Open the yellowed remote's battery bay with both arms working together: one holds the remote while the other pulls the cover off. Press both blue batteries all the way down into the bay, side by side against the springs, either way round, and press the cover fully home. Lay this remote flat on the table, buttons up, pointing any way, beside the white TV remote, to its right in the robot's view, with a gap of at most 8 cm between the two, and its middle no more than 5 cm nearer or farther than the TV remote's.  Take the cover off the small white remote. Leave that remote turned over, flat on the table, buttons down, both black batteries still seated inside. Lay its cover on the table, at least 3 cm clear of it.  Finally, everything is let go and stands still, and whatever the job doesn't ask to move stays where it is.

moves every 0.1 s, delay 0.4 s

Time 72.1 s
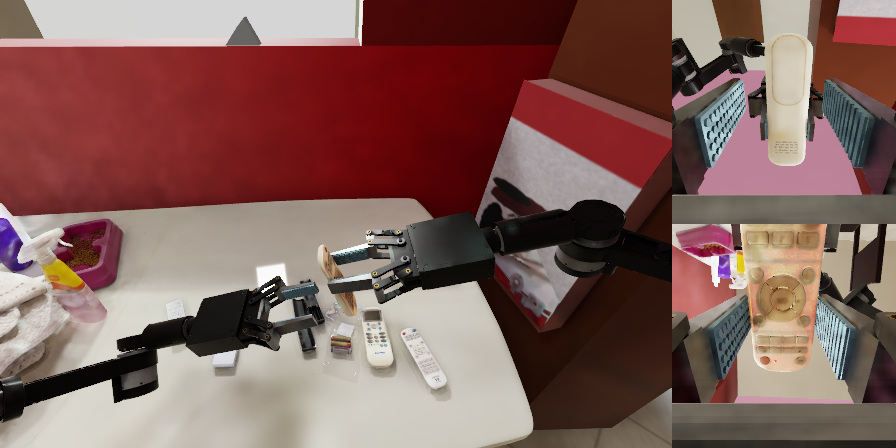C539 R503591330406533499505509400043 L488608331597476496502494600054 E500539

R546548507523482479490 L442528527519504533500
R546548507521480478490 L442527527517507532500
R546548507519478478490 L442527526516509532500
R546548507517476478490 L443527526515511533500
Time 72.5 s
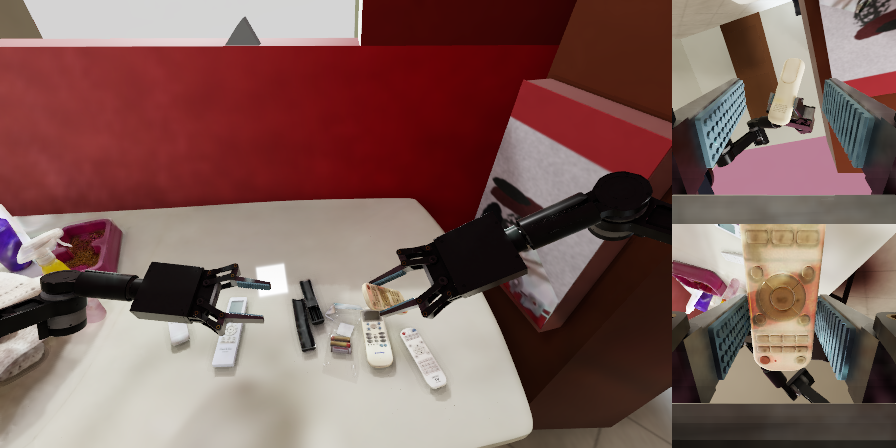C539 R523612333422562497535539415043 L463621342597525496512470595054 E500539

R546548506516475478490 L443527526514513533500
R546548507513473479490 L443526526512514532500
R546548507511473479490 L444526525510515532500
R545548506508472478490 L444526526508517532500
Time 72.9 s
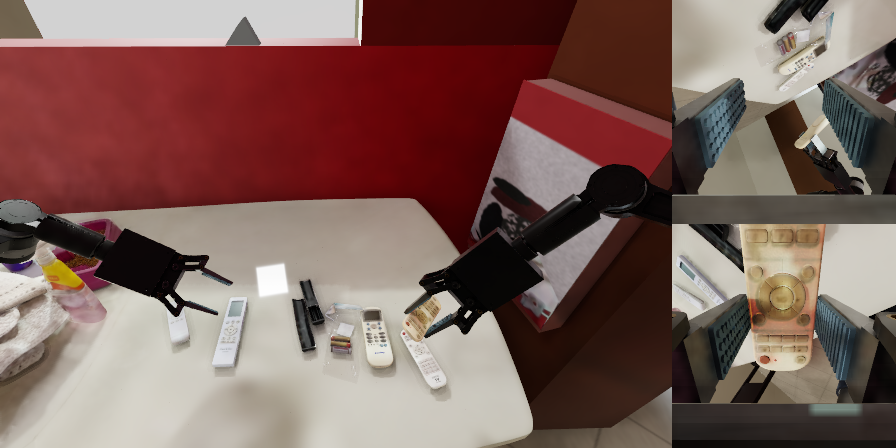C539 R542632335447585497572543446043 L439633353574568496541460582054 E500539

R546547505507471478490 L443526526507517533500
R538550505506476481490 L452525522505514528500
R531553504504481485490 L461524518504513523500
R516545501502490492490 L478524510502507513500
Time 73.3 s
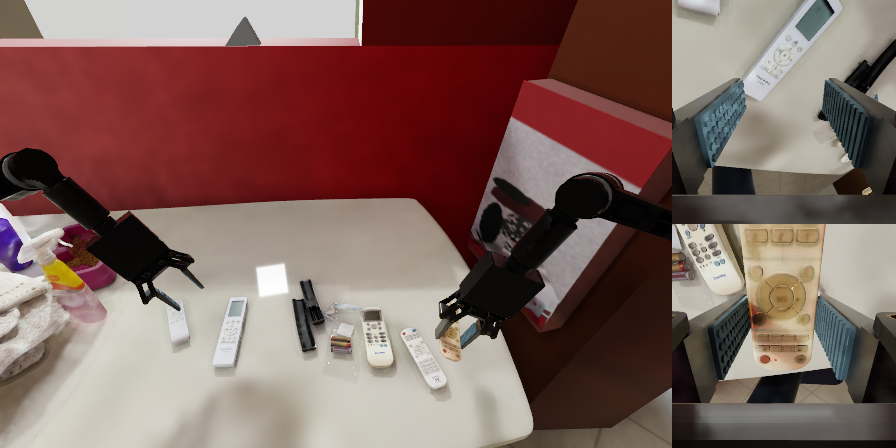C539 R563652338478597497597522488043 L414645364533594497574476563054 E500539

R503535499 L493523503501502505500
R499518499 L498514500
R500505499 L499504500
hold
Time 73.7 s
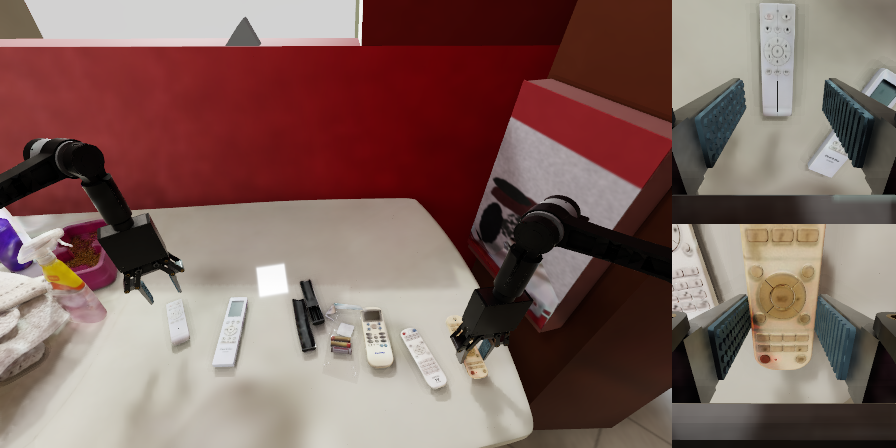C539 R576673339500600500599500516043 L399654371501600500588499548054 E500539

hold
R500501501
hold
R500502500
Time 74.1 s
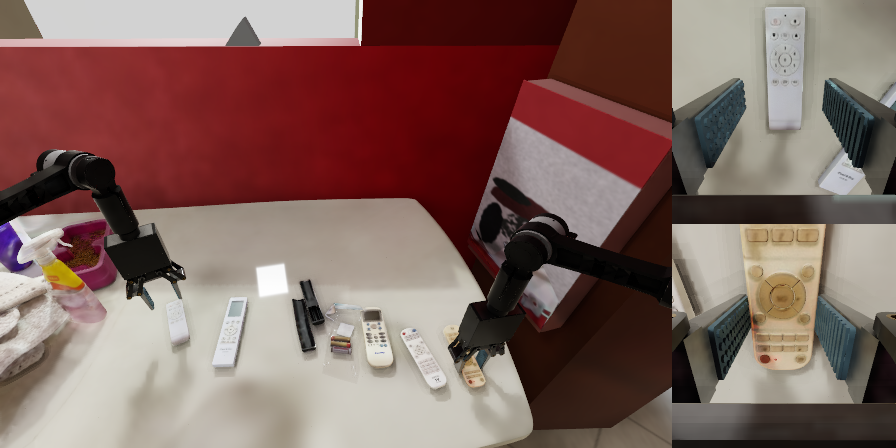C539 R576678339500600500599500516043 L398658371500600500588500548054 E500539

R500502500
R500502500
R500503500
R500502500
R500502500
R500503500
hold
R500501501
